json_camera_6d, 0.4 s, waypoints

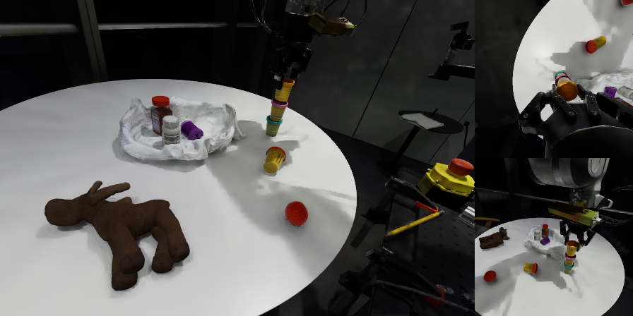R 135 -207 651, -13 81 57, -76 29 -58, 51. Camera 351, 13 -81 -57
{"arm": {"position": [0.135, -0.207, 0.651], "rotation": [0.633, 0.510, -0.583, -0.764, 0.286, -0.578], "gripper": 0.051}}

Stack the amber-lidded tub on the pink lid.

{"arm": {"position": [0.133, -0.203, 0.656], "rotation": [0.634, 0.512, -0.580, -0.762, 0.287, -0.580], "gripper": 0.011}}
